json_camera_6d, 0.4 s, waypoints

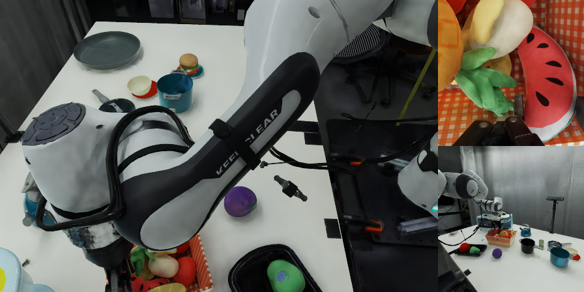R -159 239 550, 5 77 64, 25 61 -75, 49. Camera 668, 0 -68 -74
{"arm": {"position": [-0.159, 0.239, 0.550], "rotation": [0.966, -0.196, 0.168, 0.254, 0.607, -0.753], "gripper": 0.049}}

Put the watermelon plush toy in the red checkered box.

{"arm": {"position": [-0.155, 0.236, 0.551], "rotation": [0.964, -0.200, 0.176, 0.263, 0.602, -0.754], "gripper": 0.050}}
